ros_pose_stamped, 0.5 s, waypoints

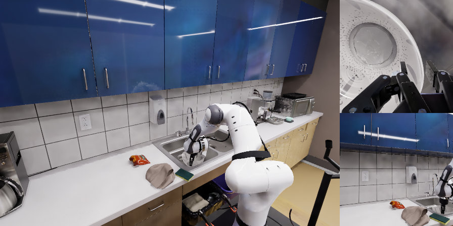R 629 -236 -57, 20 -5 -98, -61 78 -17, 34. Camera -242 581 758, 79 -54 -30, -57 -82 0
pose: {position: {x: 0.6286, y: -0.2356, z: -0.0568}, orientation: {x: -0.329, y: 0.938, z: -0.058, w: 0.088}}
gripper: {position: 0.0337}

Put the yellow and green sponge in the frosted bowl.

pose: {position: {x: 0.6126, y: -0.2265, z: 0.0009}, orientation: {x: -0.321, y: 0.941, z: -0.059, w: 0.087}}
gripper: {position: 0.0345}
